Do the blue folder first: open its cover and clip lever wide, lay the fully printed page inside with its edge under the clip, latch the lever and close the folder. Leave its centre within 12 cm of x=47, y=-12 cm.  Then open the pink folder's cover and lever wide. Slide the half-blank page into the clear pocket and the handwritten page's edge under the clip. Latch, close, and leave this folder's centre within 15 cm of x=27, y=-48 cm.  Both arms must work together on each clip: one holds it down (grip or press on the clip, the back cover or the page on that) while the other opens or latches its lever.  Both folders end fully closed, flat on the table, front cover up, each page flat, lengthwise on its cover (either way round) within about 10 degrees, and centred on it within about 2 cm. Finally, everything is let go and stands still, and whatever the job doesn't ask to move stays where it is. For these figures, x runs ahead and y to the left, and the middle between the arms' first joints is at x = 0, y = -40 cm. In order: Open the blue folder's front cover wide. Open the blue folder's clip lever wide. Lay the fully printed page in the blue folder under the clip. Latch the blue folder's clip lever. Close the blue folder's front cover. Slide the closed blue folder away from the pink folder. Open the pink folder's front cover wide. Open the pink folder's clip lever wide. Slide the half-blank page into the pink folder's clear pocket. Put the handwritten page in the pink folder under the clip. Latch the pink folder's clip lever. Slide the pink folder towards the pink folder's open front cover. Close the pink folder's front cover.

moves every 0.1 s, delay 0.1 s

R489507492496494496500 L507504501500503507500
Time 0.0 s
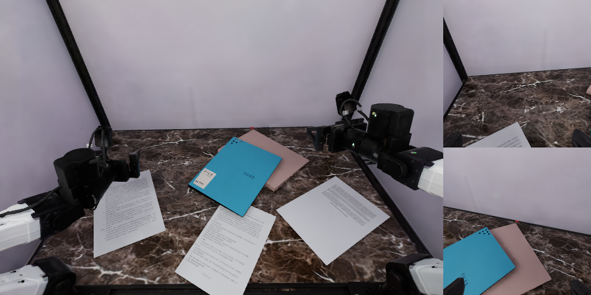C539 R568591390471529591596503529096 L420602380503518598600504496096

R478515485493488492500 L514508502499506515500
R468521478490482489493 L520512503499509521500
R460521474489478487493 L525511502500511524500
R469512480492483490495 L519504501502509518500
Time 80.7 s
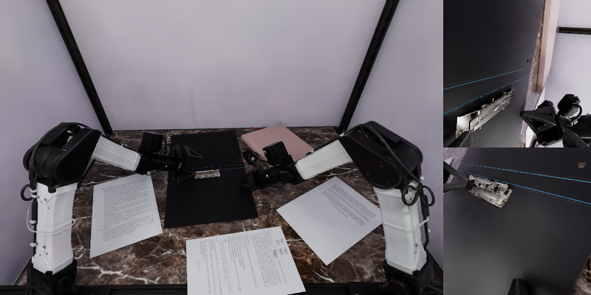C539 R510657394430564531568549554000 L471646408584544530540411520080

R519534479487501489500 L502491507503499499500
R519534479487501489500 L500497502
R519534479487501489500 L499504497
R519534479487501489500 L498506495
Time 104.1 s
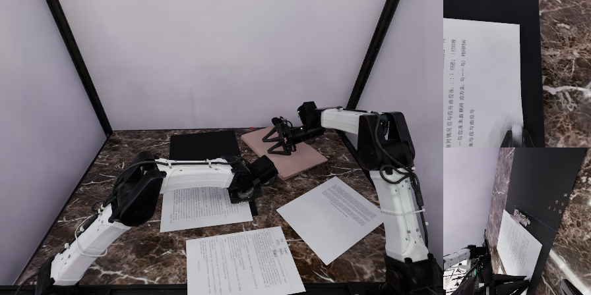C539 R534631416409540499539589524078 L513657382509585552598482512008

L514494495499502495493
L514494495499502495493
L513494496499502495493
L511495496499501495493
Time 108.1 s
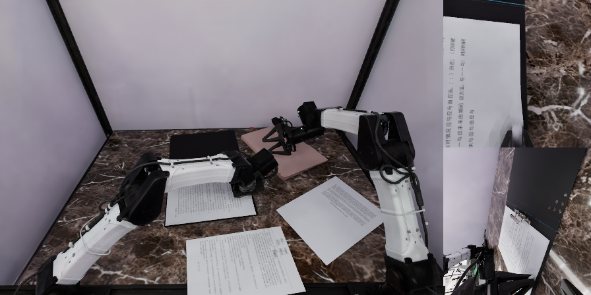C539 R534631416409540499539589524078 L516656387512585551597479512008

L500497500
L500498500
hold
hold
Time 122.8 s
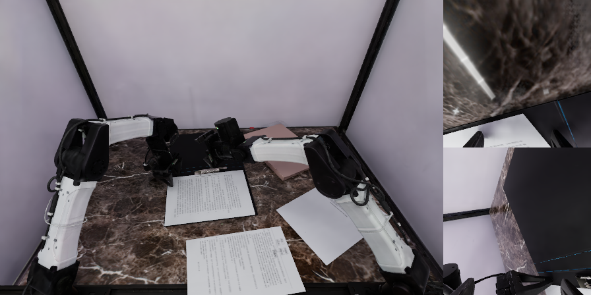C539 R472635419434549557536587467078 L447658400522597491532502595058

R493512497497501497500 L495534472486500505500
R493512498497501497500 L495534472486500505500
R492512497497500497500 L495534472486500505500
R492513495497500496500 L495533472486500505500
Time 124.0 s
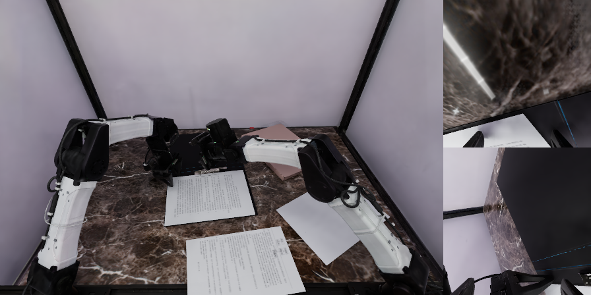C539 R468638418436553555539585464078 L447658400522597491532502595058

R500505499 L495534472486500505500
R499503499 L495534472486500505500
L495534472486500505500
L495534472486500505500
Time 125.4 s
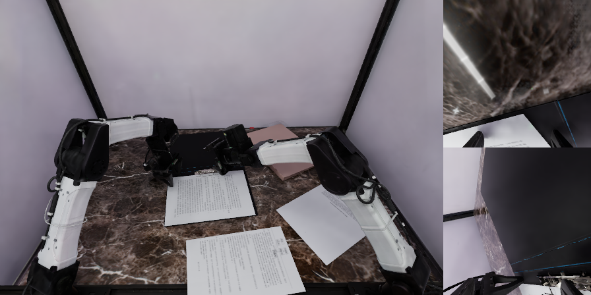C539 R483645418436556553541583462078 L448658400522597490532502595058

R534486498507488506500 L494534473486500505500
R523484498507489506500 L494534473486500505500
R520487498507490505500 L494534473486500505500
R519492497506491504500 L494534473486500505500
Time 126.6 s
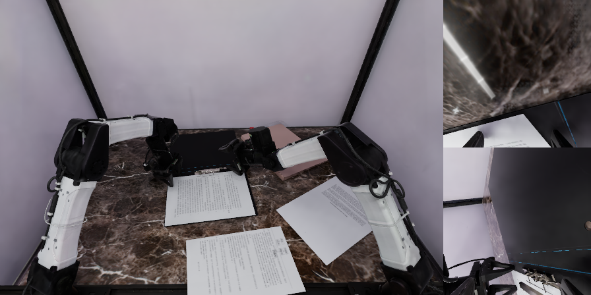C539 R494646418424545546537589474078 L448658400522597491532502595058

R507511496 L494534473486500505500
R507511496 L494534473486500505500
R507511496 L494534473486500505500
R508511496 L494534473487500505500
R508511496 L494534473486500505500
R507511496 L494534473486500505500
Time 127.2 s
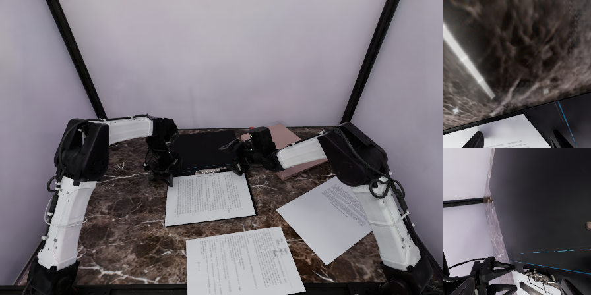C539 R494646418424544547537590475078 L448658400522597491532502595058

R507511496498499497500 L494534473486500505500
R506511497497500497500 L494533473486500505500
R506511497496500497500 L494534473486500505500
R506511497496501497500 L494534473486500505500
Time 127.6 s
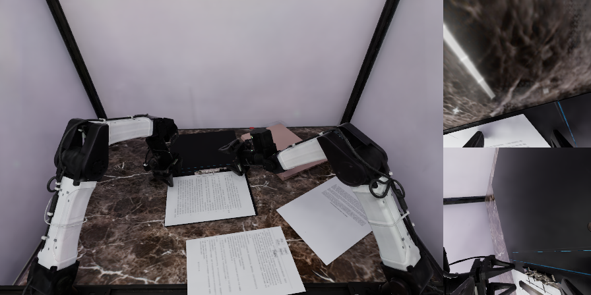C539 R495646418423543547537590478078 L448658400522597491532502595058

R506511497496501497500 L494534473486500505500
R505511497496501497500 L494534473486500505500
R505511497496501497500 L494534473486500505500
R502511497496501497500 L494534473486500505500
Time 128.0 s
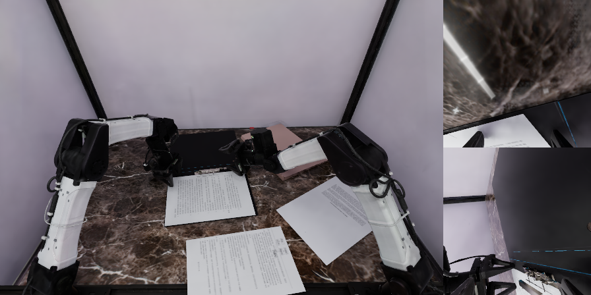C539 R495646417422543546537590478078 L448658400522597491532502595058

R500511496496501497500 L494534473486500505500
R498511496496501497500 L494534473486500505500
R496511496496501497500 L494534473486500505500
R494511496496501497500 L494534473486500505500
R492511495496501497500 L494533473486500505500
R492511496496501497500 L494534473486500505500
R493510497496501497500 L494534473486500505500
R494510497496501497500 L494534473486500505500
R494511497496501497500 L494534473486500505500
R494511497497501497500 L494534473486500505500
R494511497497501498500 L494534473486500505500
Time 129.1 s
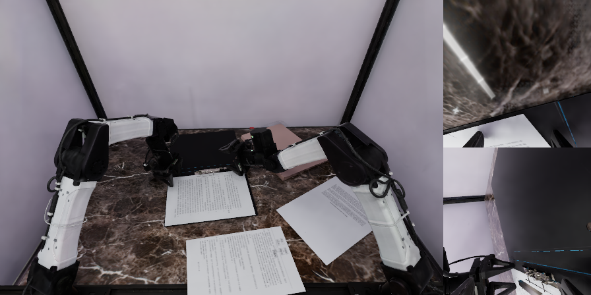C539 R495646418423543546537590478078 L448658400522597491532502595058

R494511497497501498500 L494534473486500505500
R494511497497501498500 L494533473486500505500
R497504497497501498500 L494534473486500505500
R500497498497501498500 L494534473486500505500
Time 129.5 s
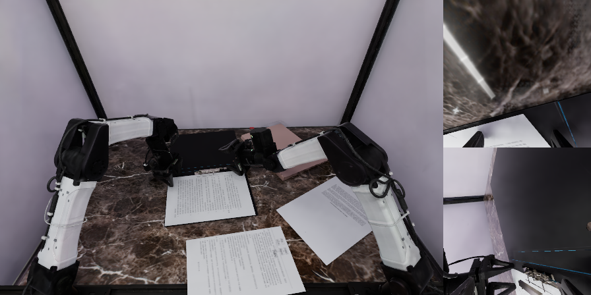C539 R495646418423544546537590477078 L448658400522597491532502595058

R505495498498501498500 L494534473486500505500
R510492500 L494534473486500505500
R515494500 L494534473486500505500
R516495499 L494534473486500505500
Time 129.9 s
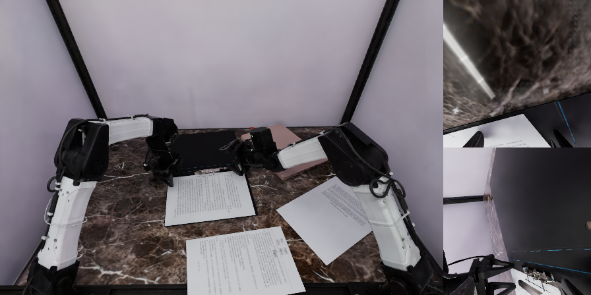C539 R495646417423545545538589476078 L448658400522597491532502595058

R516496500 L494534473486500505500
R506484505503501503500 L494534473486500505500
R503487505503501502500 L494534473486500506500
R502488504503501502500 L494534473487500506500
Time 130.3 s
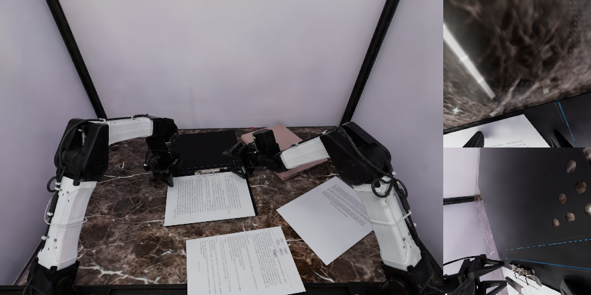C539 R498650416424549543541587472078 L448658400523597491532502595058

R501491505503501502500 L494534473486500506500
R501494504503501502500 L494534473486500506500
R500495504503501502500 L494534473486500505500
R500495504503501502500 L494534473486500506500
R500495505503501502500 L494534473486500506500
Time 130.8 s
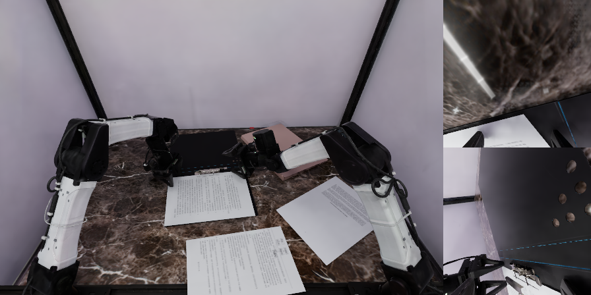C539 R498650416424549543541587473078 L448658400523597491532502595058

R500495505503501502500 L494534473486500506500
R500495504503501502500 L494534473487500506500
R500495505503501502500 L494534473486500506500
R500495505503501502500 L494534473486500506500
R500495504503501502500 L494534473486500505500
R500495504503501502500 L494534473486500506500
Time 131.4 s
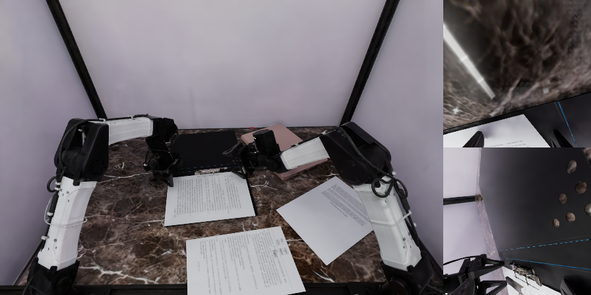C539 R498650416424549544540587473078 L448658400523597491532502595058

R500495504502501502500 L494534473486500506500
R500495504 L494534473486500506500
R500495504 L494534473486500505500
R500496504 L494534473487500506500
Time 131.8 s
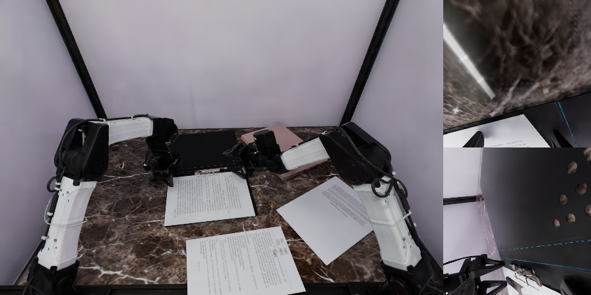C539 R499650416424548544540588474078 L448658400523597491532502595058

R499496503 L494534473487500506500
R498496502 L494534473486500506500
R498496501 L494534473486500505500
R497496500 L494533473486500505500
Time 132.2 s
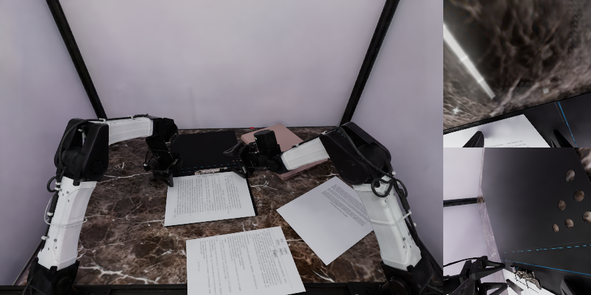C539 R499650417424547545539588474078 L448658400523597491532502595058

R498496500 L494534473487500506500
R497496500 L494534473486500506500
R498496500 L494534473486500506500
R498496500 L494534473486500506500
R498496500 L494534473486500505500
R498496500 L494534473486500506500
R498496500 L494533473486500506500
R498496500 L494534473486500506500
R498496501 L494534473486500506500
R498496501 L494534473486500505500
R495497500 L494533473487500506500
R492497500 L494534473486500506500
R490497500 L494534473486500506500
R489498500 L494534473486500506500
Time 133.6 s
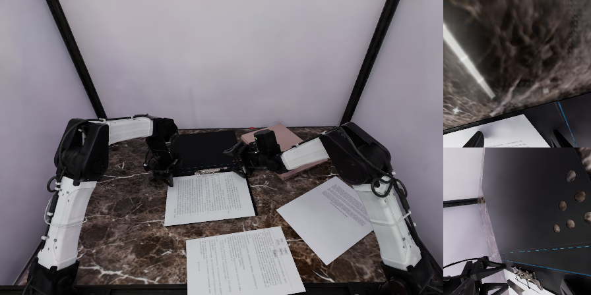C539 R499649417424547546539588474078 L448658400523597491532502595058

R487498497 L494534473486500506500
R485499495 L494534473486500506500
R484499494 L494534473486500506500
R485500495 L494534473486500506500
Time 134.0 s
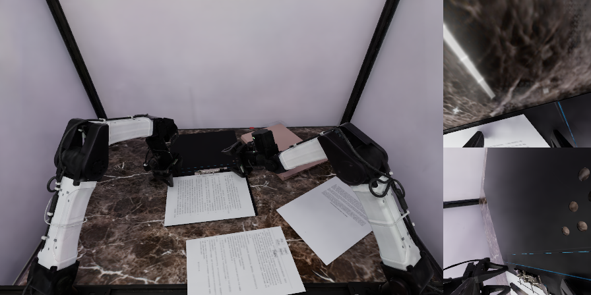C539 R497649418424546546538589474078 L448658400523597491532502595058

R486500496 L494534473486500506500
R486501496 L494533473487500506500
R489501496 L494534473486500506500
R492501495 L494534473486500506500
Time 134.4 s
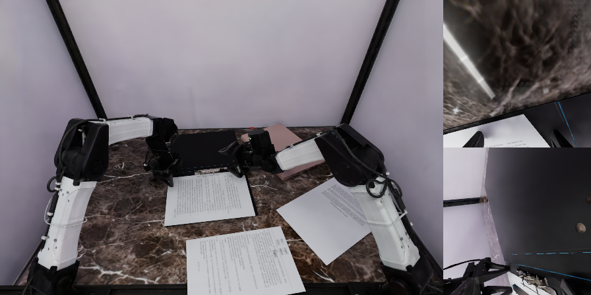C539 R494649418424546546538589474078 L448658400523597491532502595058

R494501495 L494534473486500506500
R495501496 L494534473487500506500
R495501496 L494534473486500506500
R495501496 L494534473486500506500
R496501496 L494534473486500506500
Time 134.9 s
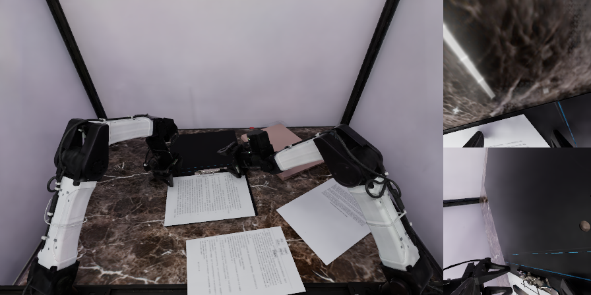C539 R493649417424546546538589474078 L448658400523597491532502595058

R496500497 L494534473486500506500
L494534473486500506500
L494533473487500505500
L494534473486500506500
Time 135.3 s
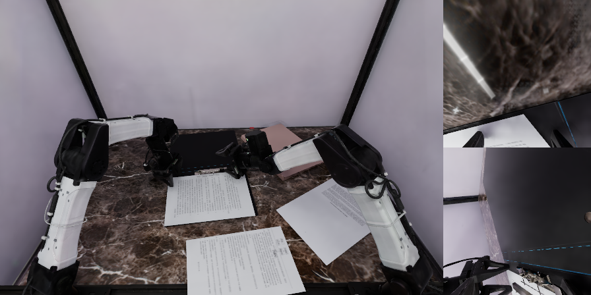C539 R492649416424547545539588474078 L448658400523597491532502595058

L494534473486500506500
L494534473486500506500
R498500502500501500500 L494534473486500506500
R496499503500502500500 L494534473486500506500
R493498504500503500500 L494533473487500506500
R491496504500503500500 L494534473486500506500
R491494504501504500500 L494534473486500506500
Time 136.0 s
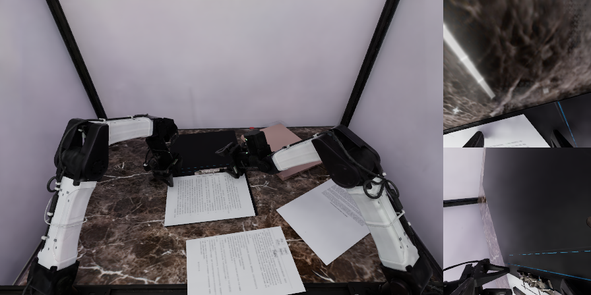C539 R491649417425547547539588473078 L448658400523597491532502595058

R491491504501504501500 L494534473486500506500
R490489503501503501500 L494534473486500506500
R489487503501503502500 L494534472486500506500
R488485502502502503500 L494533472486500506500
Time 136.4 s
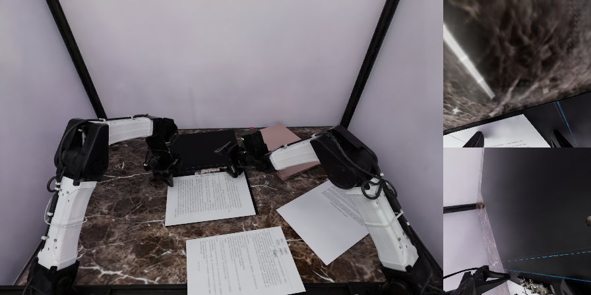C539 R490650419429550550540587470078 L448658400523597491532502595058

R487482501502501503500 L494534472486500506500
R485480500503500504500 L494533472486500506500
R483478500503499504500 L494534472486500506500
R482476499504499505500 L494534472486500506500
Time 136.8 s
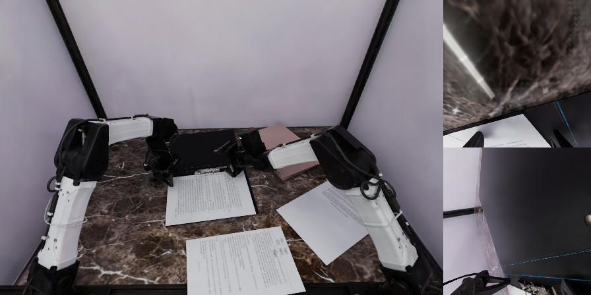C539 R490650420431552551540586468078 L448658400523597491532502595058

R481474499504499505500 L494534472486500506500
R483475499504498505500 L494534472486500506500
R484476499504498505500 L494534472486500506500
R486478499504498506500 L494534472486500506500
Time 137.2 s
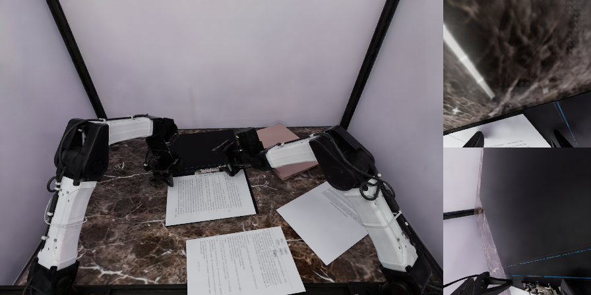C539 R488649420433552552541585467078 L448658400523597491532501595058

R487479499504498506500 L494534472486500506500
R487479499504498506500 L494533472486500506500
R487479499505497506500 L494534472486500506500
R488479499505497506500 L494534472486500506500
